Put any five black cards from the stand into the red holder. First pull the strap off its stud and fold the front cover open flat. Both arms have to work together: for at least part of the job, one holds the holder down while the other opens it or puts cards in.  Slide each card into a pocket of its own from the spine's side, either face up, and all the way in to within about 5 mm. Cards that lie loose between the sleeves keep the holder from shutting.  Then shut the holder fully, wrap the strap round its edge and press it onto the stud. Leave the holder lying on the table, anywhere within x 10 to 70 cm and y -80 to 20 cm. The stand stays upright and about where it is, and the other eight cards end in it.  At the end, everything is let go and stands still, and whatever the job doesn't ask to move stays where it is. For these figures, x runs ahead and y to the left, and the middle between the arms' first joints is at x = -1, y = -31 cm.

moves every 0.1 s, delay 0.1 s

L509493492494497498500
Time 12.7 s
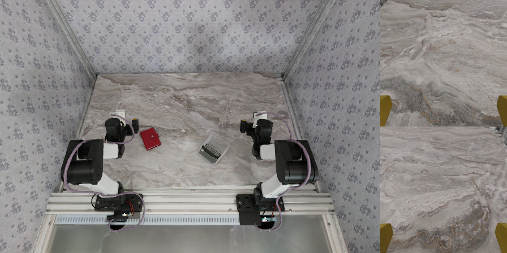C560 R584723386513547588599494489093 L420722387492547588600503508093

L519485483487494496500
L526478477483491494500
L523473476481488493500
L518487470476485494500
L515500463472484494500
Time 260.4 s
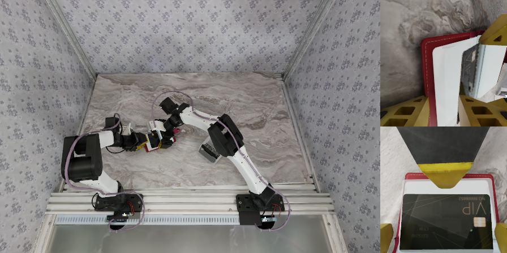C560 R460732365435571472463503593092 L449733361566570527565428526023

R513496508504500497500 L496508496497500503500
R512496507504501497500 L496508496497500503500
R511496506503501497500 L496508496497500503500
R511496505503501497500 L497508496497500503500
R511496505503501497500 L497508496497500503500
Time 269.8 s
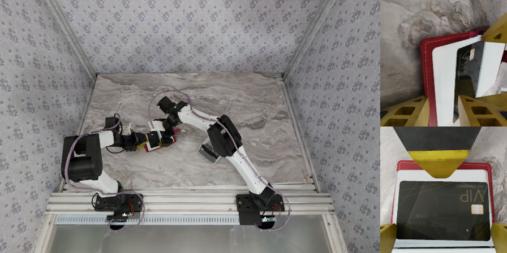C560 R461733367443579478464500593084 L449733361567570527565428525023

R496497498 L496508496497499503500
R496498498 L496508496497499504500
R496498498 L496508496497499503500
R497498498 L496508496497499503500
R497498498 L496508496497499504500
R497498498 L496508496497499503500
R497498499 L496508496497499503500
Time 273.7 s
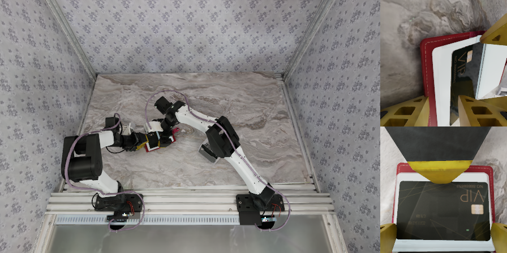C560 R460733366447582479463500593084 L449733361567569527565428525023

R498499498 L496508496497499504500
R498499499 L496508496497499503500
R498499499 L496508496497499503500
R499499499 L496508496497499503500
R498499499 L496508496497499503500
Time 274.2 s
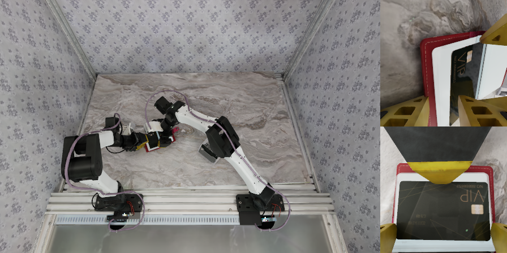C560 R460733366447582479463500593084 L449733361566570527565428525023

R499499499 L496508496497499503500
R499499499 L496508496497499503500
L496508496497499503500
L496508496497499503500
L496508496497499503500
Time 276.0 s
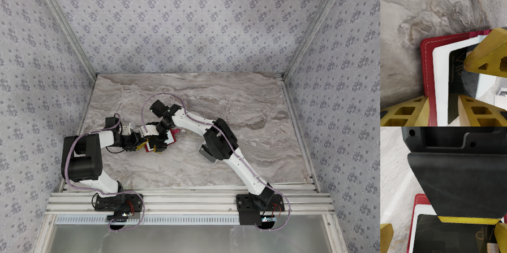C560 R454731358442576471457501590091 L449733361566569527565428525023

R526505530505507493500 L496508496497499503500
R526504531505507492500 L496508496497499503500
R527504531506507492500 L496508496497499503500
R527505531506507492500 L496508496497499503500
R527505531506507492500 L496508496497499504500
R527505531506507492500 L496508496497499503500
R527505531506507492500 L496508496497499503500
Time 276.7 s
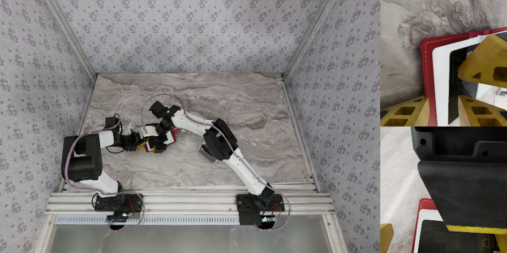C560 R454731358442576471457502590091 L449733361567569527565428525023

R525505528506506492500 L496508496497499503500
R520504520506505493500 L496508496497499503500
R512503509505502494500 L496508496497499503500
R508502503504501494500 L496508496497499504500
R506502501503501495500 L496508496497499504500
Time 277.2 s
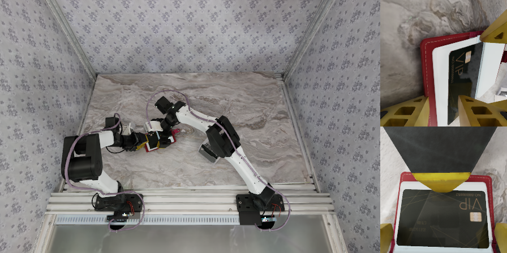C560 R459732366443579477462500593091 L449733361567569527565428525023

R504501501502501497500 L496508496497499503500
R502500501 L496508496497499503500
R499498501 L496508496497499503500
R498497500 L496508496497499503500
R497497500 L496508496497499503500
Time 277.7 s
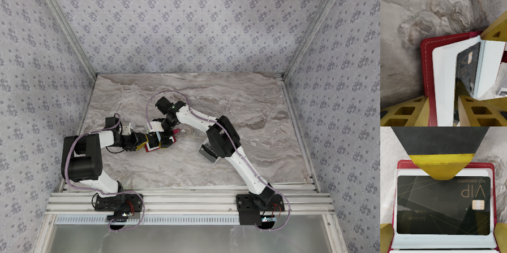C560 R461733366446582479463500593091 L449733361567569527565428525023

R497497500 L496508496497499504500
R497497500 L496508496497499503500
R497497500 L496508496497499503500
R498497499 L496508496497499504500
R498497499 L496508496497499504500
R498497499 L496508496497499503500
R497497500 L496508495497499503500
R497497500 L496508496497499503500
R497497500 L496508496497499504500
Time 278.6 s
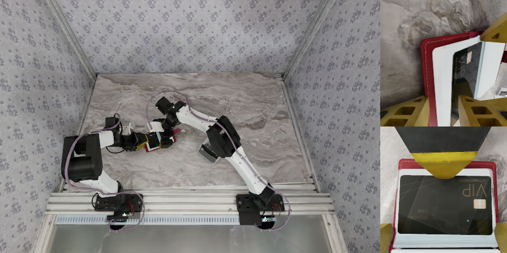C560 R461733366447582479463501593091 L449733361567569527565428525023

R497497500 L496508496497499504500
R497497500 L496508496497499503500
R497497500 L496508496497499503500
R497497500 L496508496497499503500
R497498501 L496508495497499503500
R496498501 L496508496497499504500
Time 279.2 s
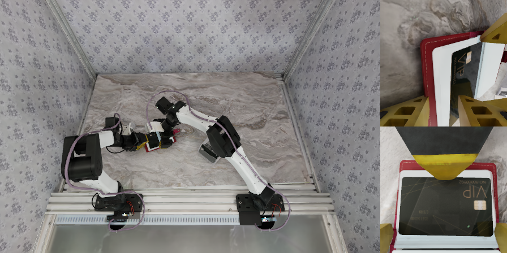C560 R461733366446581478463501593092 L449733361567569527565428525023

R497498501 L496508496497499504500
R497498501 L496508496497499503500
R497498502 L496508496497499503500
R497498502 L496508496497499504500
R497498501 L496508496497499503500
L496508496497499503500
R500503499 L496508496497499503500
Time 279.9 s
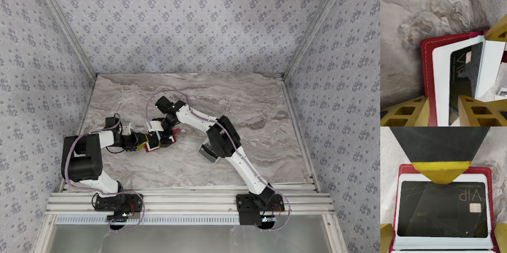C560 R461732366445581479463500593092 L449733361567569527565428525023

R500502500 L496508496497499504500
R500502500 L496508495497499503500
R500502500 L496508496497499503500
R501502500 L496508496497499503500
R500502500 L496508495497499503500
R501502500 L496508496497499503500
R500502500 L496508496497499504500
R500503500 L496508496497499503500
R501502500 L496508496497499503500
R501502501 L496508495497499503500
R501502501 L496508495497499503500
R501502501 L496508496497499503500
R501502500 L496508495497500503500
R501502501 L496508496497499504500
R501502500 L496508495497499504500
R501502500 L496508495497499503500
R501502501 L496508495497499503500
R501502501 L496508496497499503500
R501502500 L496508495497499503500
R501502500 L496508495497499503500
R501502500 L496508495497499503500
R501502500 L496508495497499504500
R501502500 L496508495497499503500
L496508495497499503500
L496508496497499503500
R501502500 L496508495497499503500
R501502500 L496508495497499503500
R501502500 L496508495497499504500
R501502500 L496508495497500503500
R501503500 L496508496497499503500
R501502500 L496508496497499503500
R501502500 L497508495497500503500
R501502500 L496508495497499503500
R501502500 L496508495497499503500
R501502500 L496508495497499503500
R501502500 L496508495497499503500
R501502499 L496508495497499503500
R501502499 L496508495497500503500
R501502499 L496508495497500503500
R501502500 L497508495497500503500
R501502500 L497508495497500503500
R501502500 L497508495497500503500
R501502500 L496508495497499503500
R501503500 L496508495497499503500
R501503500 L496508495497499503500
R501503500 L496508495497499503500
R501503500 L496508495497499503500
R501503500 L496508495497499503500
R501503500 L496508495497499503500
R500502499 L496508495497500503500
L496508495497500503500
L497508495497500503500
L497508495497500503500
L497508495497500503500
L496508495497499503500
L496508495497499503500
L496508495497499503500
L496508495497499503500
L496508495497499503500
R500501501 L496508495497499503500
R501501501 L496508495497499503500
R500501501500500500495 L496508495497499503500
R500500500500499500495 L496508495497499503500
R500500500500499500495 L497508495497500503500
R500500501500500500495 L497508495497500503500
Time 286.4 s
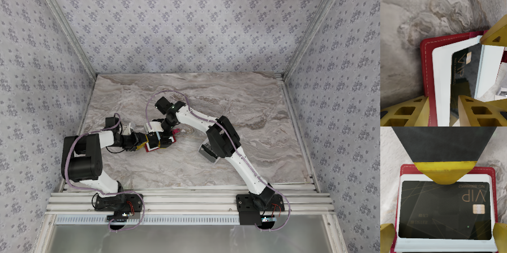C560 R461733365446581478463501593088 L449733361567569528565428525023

R500500501501500500495 L496508495497499503500
R499500502501500500495 L496508495497499503500
R500500502501500500495 L496508495497499503500
R499500502501500500495 L496508495497499503500
R499500502501500500508 L496508495497499503500
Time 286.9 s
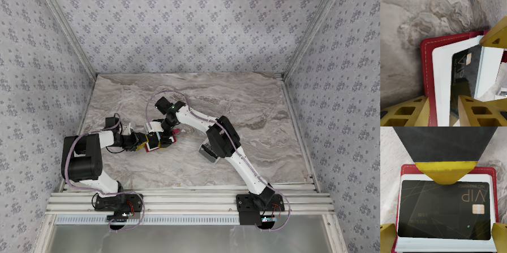C560 R461733365446581478463501593086 L449733361567569528565428525023

R499500501 L496508495497499503500
R499500501 L496508495497500503500
L497508495497499503500
L497508495497500503500
L496508495497499503500
L496508495497499503500
L496508495497499503500
L496508495497499503500
L496508495497499503500
L496508495497499503500
L497508495497499503500
L496508495497499503500
L496508495497499503500
L496508495497499503500
R499499501500500501514 L496508495497499503500
R500499501500500501506 L496508495497499503500
L496508495497499503500
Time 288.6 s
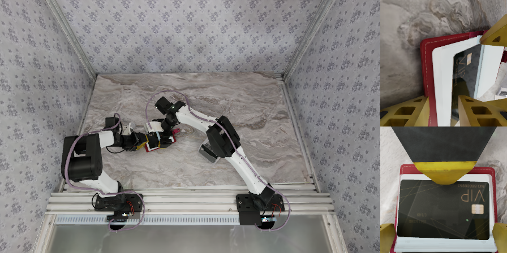C560 R460733366446581478463500593090 L449733361567569528565428525023

L496508495496499503500
L497508495497499503500
L497508495497499503500
R502497499498500501500 L496508495496499503500
R502495499498501503500 L496508495496499503500
R504494500496501508500 L496508495497499503500
R507492501494501512500 L496508495497499503500
R506492501496501510500 L496508495496499503500
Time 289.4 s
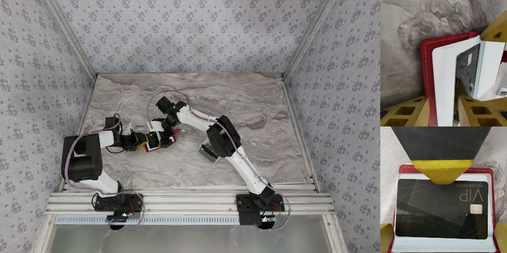C560 R460733366442578476463500593092 L449733361566569528565428525023

R508492501496501508495 L496508495496499503500
R510492501497501507495 L496508495497499503500
R509492502498501506492 L496508495496499503500
R508492503499501503492 L496508495497499503500
R507491502500501501492 L496508495497499503500
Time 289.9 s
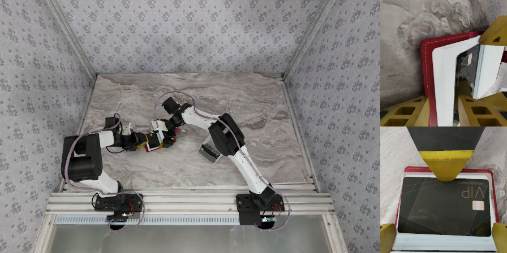C560 R461733366434570472462501593086 L449733361567569528565428525023

R507492503500502500492 L496508495496499503500
R507492502500502500492 L496508495496499504500
R507492502500501500495 L496508495496499504500
R507492502500501499495 L496508495496499503500
R506492502500501499506 L496508495496499503500
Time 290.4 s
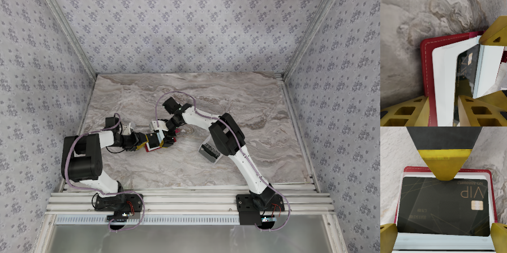C560 R461733366433569472462500593084 L449733361567569528565428525023

R506492502 L496508495496499504500
R505492502 L496508495496499504500
R503492502 L496508495496499504500
R500493499 L496508495496499504500
R498493498 L496508495496499504500
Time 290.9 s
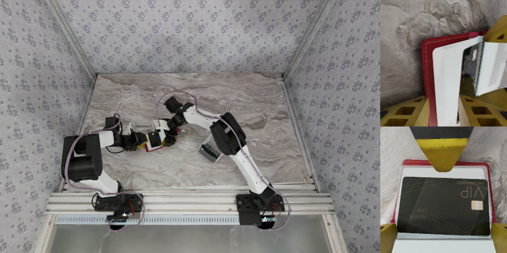C560 R464733367434570474463500593084 L449733361567569528565428525023

R497493497 L496508495496499504500
R497493497 L496508495496499504500
R496494497 L496508495496499504500
R496494497 L496508495496499504500
R496495497 L496508495496499504500
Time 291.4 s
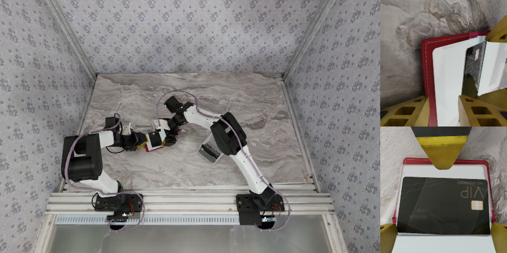C560 R464733367434571474464501593084 L449733361567569528565428525023

R496495497 L496508495496499504500
R496495497 L496508495496499504500
R496495497 L496508495496499504500
R496495497 L496508495496499504500
R496495497 L496508495496499504500
R496495497 L496508495496499504500
R497496497 L496508495496499504500
R497496498 L496508495496499504500
R497497498 L496508495496499504500
R497499499 L496508495496499504500
R497500499 L496508495496499504500
R496501499 L496508495496499504500
R496502499 L496508495496499504500
R495503498 L496508495496499504500
R495503499 L496508495496499504500
R496503499 L496508495496499504500
R496503499 L496508495496499504500
R496503499 L496508495496499504500
R496503499 L496508495496499504500
R496503499 L496508495496499504500
R496503499 L496508495496499504500
R496503499 L496508495496499504500
R496503499 L496508495496499504500
R497503499 L496508495496499504500
R497503499 L496508495496499504500
R498503499 L496508495496499504500
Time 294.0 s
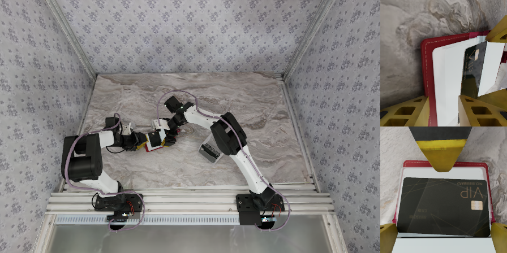C560 R464733367433570474464501593084 L449733361567569528565428525023

R498503499 L496508495496499504500
R498503500 L496508495496499504500
R499503500 L496508495496499504500
R499503500 L496508495496499504500
R499503500 L496508495496499504500
R499503500 L496508495496499504500
R500503500 L496508495496499504500
R500504500 L496508495496499504500
R501504500 L496508495496499504500
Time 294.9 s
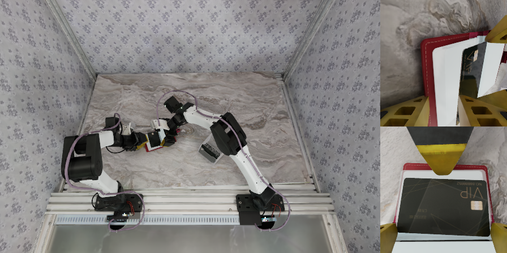C560 R463732367433569474464501593084 L449733361567569528565428525023

R501503500 L496508495496499504500
R501503501 L496508495496499504500
R502503501 L496508495496499504500
R500501500501500497508 L496508495496499504500
R499499499502499496500 L496508495496499504500
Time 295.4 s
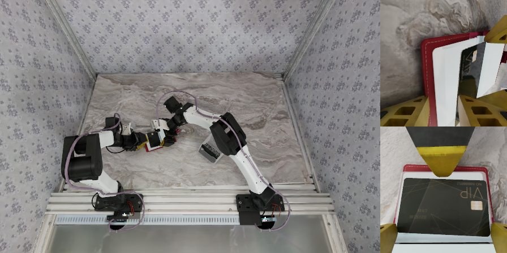C560 R463732367432569473464500593084 L449733361567569528565428525023

R498499499503498494500 L496508495496499504500
R498499499503498492500 L496508495496499504500
R499500498504498491500 L496508495496499504500
R500501498504498490500 L496508495496499504500
R500502498504499491500 L496508495496499504500
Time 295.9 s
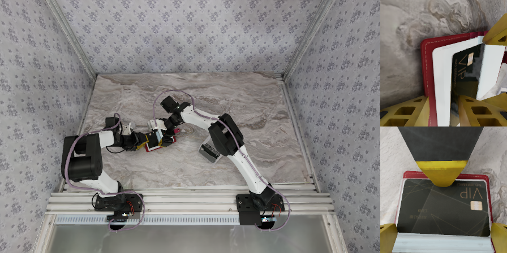C560 R460732366436572473462501592084 L449733361567569528565428525023

R499503497504499493500 L496508495496499504500
R500503497503500494500 L496508494496499504500
R500503497503500495500 L496508494496499504500
R500503497503499495500 L496508495496499504500
R500503497503500495500 L496508494496499504500
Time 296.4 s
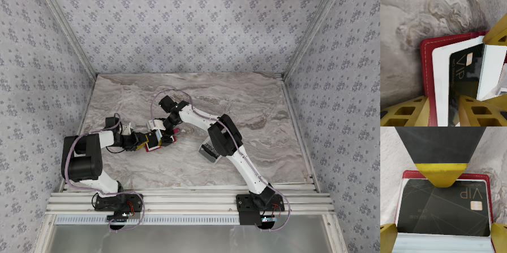C560 R460732366438573473462501592084 L449733361567569528565428525023

R500503497502500496500 L496508495496499504500
R500503497502499496500 L496508495496499504500
R500502497502499496500 L496508494496499504500
R500502498501499497500 L496508494496499504500
R500503498 L496508495496499504500
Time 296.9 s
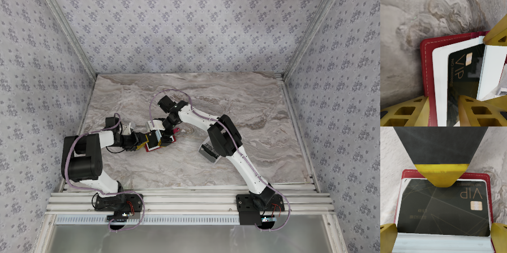C560 R460731366440576475462500592084 L449733361567569528565428525023

R500503498 L496508494496499504500
R500502498 L496508494496499504500
R500502498 L496508494496499504500
R500502498 L496508495496499504500
R501500500 L496508494496499504500
R503498501 L496508494496499504500
R503497501 L498498497496500504500
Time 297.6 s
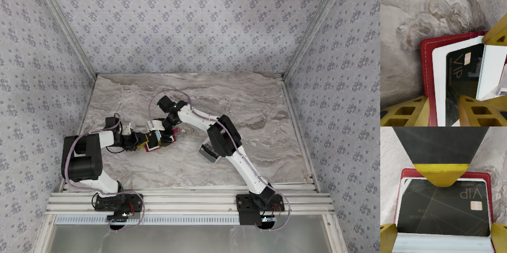C560 R460732366441576475461500592084 L449733361567569528565428525023

R502497501 L500489500496501503500
R502497501 L499483501497501504500
R503497501 L499478500498500503500
R504498501 L497476499
R505499503 L495474500
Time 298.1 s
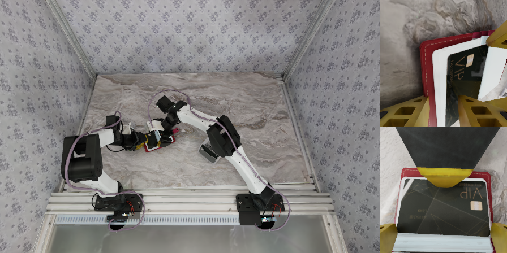C560 R459731365441576474459499591084 L448733360563574524568433528023

R508498507495502505500 L490474501503501498500
R510499509494503509500 L486474501505502497500
R509500508494502510500 L487475502505501496500
R510499509495503509500 L499474506506502496527
R510497509497503506500 L509473510506503496527
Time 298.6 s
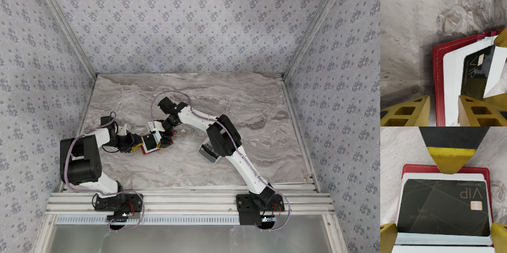C560 R458732364434567467456501590084 L443733357561577522570436532036

R510497508498504505500 L513471514507502496514
R511496509499504504500 L512475513506501497500
R511496509499504503500 L512474514506500496500
R512495509499505502500 L509473515506499496500
R513494510498505504500 L507473516506499496500
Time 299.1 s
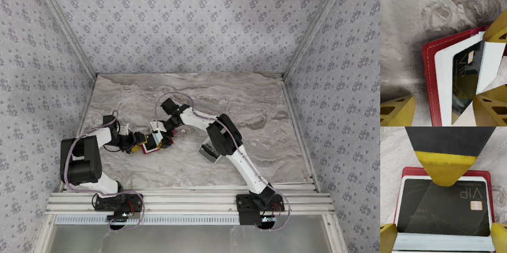C560 R457732363429561465455500589084 L446732357561576520570436530050

R513494510496505508500 L505474516507499496500
R513494511495505511500 L505474515507499496500
R513494510494505513500 L505475514507499496500
R513493511493505514500 L505475513507500495500
R512492511493504515500 L505478512506500496500
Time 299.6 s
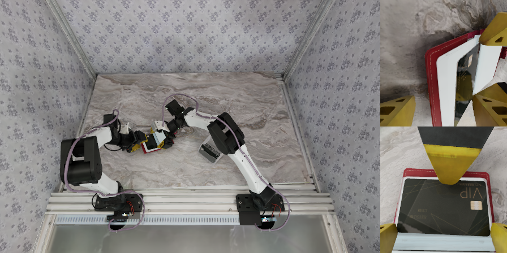C560 R459732363420545461456499590084 L446729360561576523570435529050

R511493511495504510500 L505485506504500496500
R509493510498504505500 L504492501501500496500
R508494509499504502500 L503496499500501497500
R507495509499504501500 L502499498
R508495508499504500500
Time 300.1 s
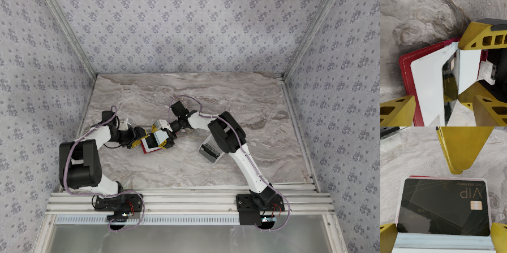C560 R459731364416537460456498590084 L447725362564573526568431526050

R508496508499504499500
R508496507499504499500
R506495506500503499500
R503495505501503499500
R500494503
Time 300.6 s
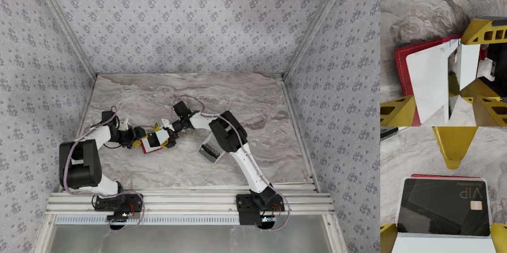C560 R462732365415536461458500591084 L447725361564572525567431527050

R498494502
R498495502
R498498501
R498499500
R498499500
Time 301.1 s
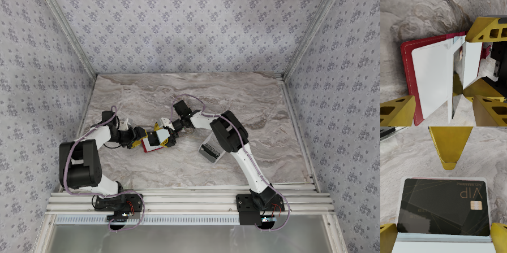C560 R462731366415537463460500592084 L447725361564572525567431527050

R499499500
R498499500 L508501502
R497499499501499501500 L515502504
R497499499 L518502506
R498499500 L511503507
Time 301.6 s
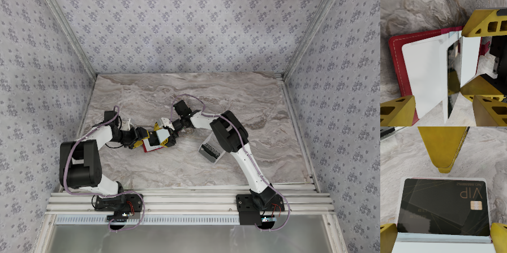C560 R462731366415537463460500592084 L451725361565572523568431525050

R498499500501498501500 L507503509500496501500
R497499499 L505504509500495502500
R497499499 L507504509500496502500
R497499499 L506505509500496502500
R497501498 L506505510501496501500
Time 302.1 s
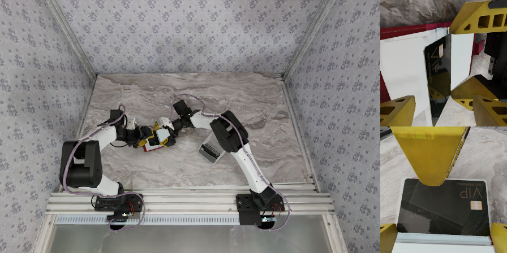C560 R461730367414537463460499592084 L455724362565572522568431525050

R498503497 L505505510501496501500
R499505496 L505505510500496501500
R499506496498498499500 L502506508500497502500
R500506497 L500506507500497502500
R500506498 L498505507501497502500
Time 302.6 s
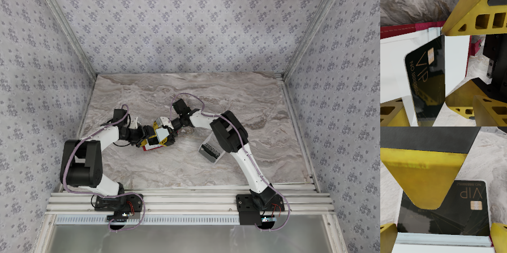C560 R460728367415537463459497591084 L458725363566572523568431525050

R501508497 L498504507501497502500
R501509497 L498504507501497501500
R501507498 L499505507501497501500
R501504498 L499504505
L499503503
